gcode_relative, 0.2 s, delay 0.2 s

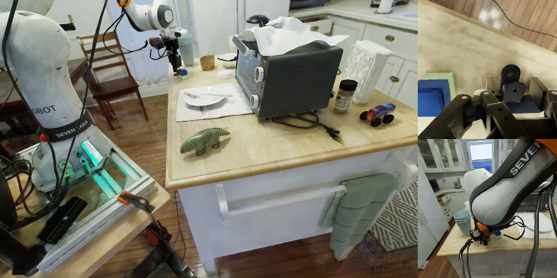R 594 282 18, -1 0 -100, 27 96 0, 46. Camera -43 -640 396, 51 59 -62, 69 -71 -11

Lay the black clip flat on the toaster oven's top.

G91 G1 X0.0 Y0.0 Z0.0 A0.0 B0.0 C0.0 S45.9
